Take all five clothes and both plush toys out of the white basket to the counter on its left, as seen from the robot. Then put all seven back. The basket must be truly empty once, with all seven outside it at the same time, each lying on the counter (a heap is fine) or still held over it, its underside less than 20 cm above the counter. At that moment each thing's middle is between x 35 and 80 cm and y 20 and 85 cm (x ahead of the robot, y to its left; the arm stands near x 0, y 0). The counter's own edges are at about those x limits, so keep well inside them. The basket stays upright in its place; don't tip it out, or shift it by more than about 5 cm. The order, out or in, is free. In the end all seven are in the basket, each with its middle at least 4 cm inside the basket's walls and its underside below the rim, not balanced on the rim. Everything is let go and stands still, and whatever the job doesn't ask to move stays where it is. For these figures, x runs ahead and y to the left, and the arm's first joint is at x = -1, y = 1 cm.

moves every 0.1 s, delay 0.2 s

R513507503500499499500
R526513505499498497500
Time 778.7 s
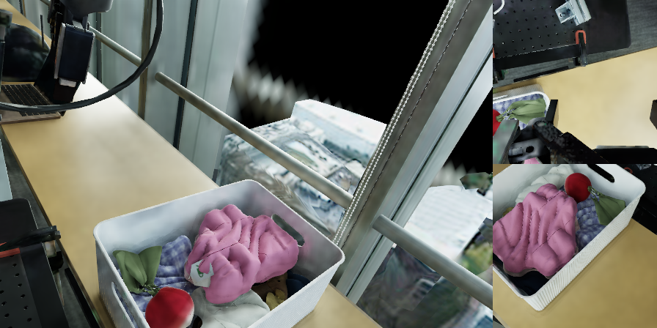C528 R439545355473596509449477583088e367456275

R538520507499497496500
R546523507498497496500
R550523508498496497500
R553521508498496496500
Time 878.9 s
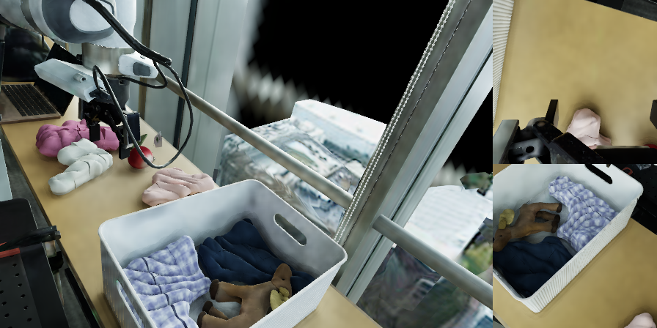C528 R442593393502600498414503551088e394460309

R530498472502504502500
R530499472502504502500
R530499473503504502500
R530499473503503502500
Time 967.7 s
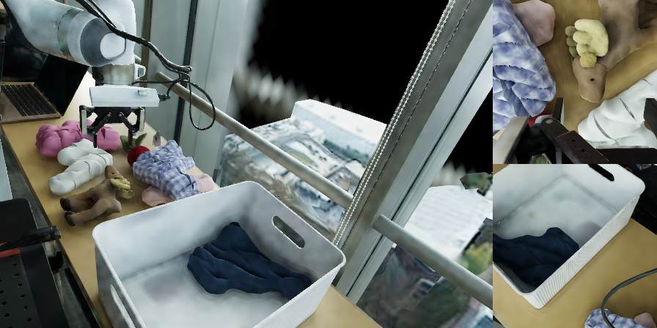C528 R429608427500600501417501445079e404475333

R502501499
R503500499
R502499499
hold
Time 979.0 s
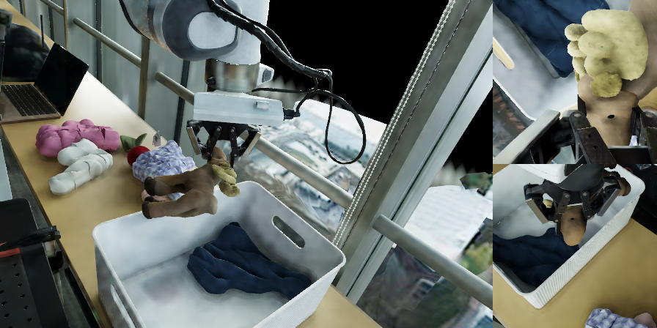C528 R502582385508599509401509486040e413467312

R543503482504507497490
R544502482505507497490
R544503482505507497490
R545504482504507497490
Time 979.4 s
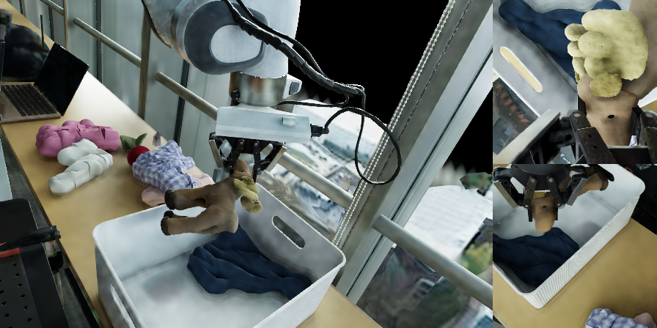C528 R514583378510599510401510494040e418469311

R544508482504507497490
R544511483504507497490
R539521486503506497490
R535529489503505497490
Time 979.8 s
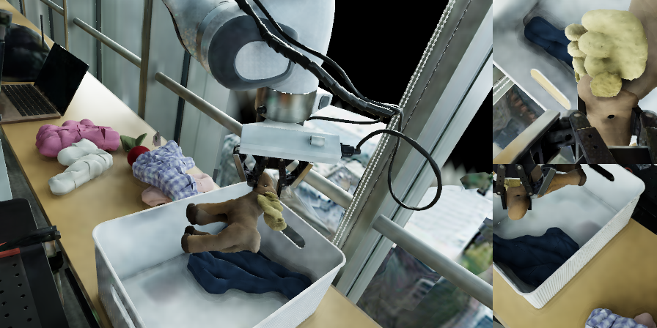C528 R526584371511599512401511502040e423473310

R527539495503504497490
R521544499503502497490
R515547502502501497490
R512547503502501498490
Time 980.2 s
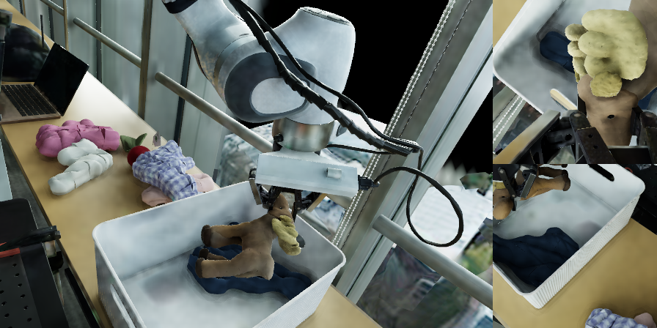C528 R533594367513598513401512506040e429478312

R510547504
R510546505502500497490
R510545506502500497490
R510542507502500497490
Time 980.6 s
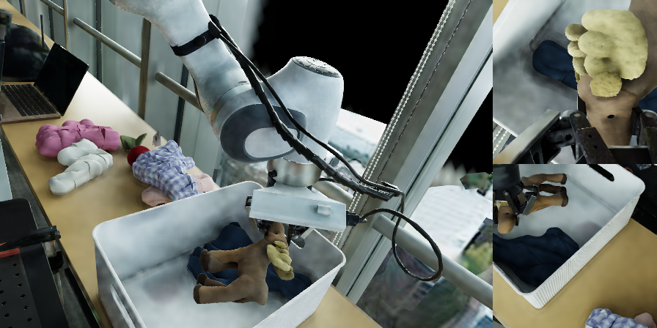C528 R534608367512598513401512507040e435485314

R510531508502500497490
R510526509502500497490
R510521509502500497490
R509519509502500498490
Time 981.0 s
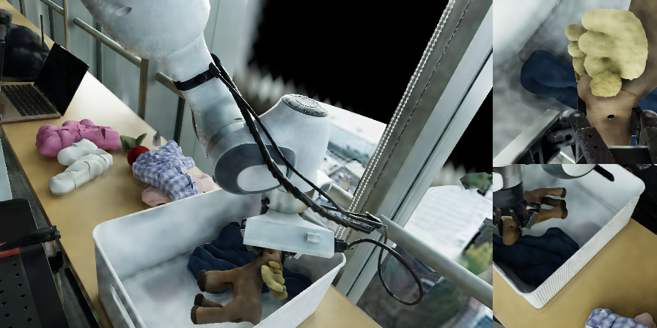C528 R535620367513598512401512507040e439491316

R508517509502500498490
R508514509502500497490
R507509508503500497490
R506508508502500497490
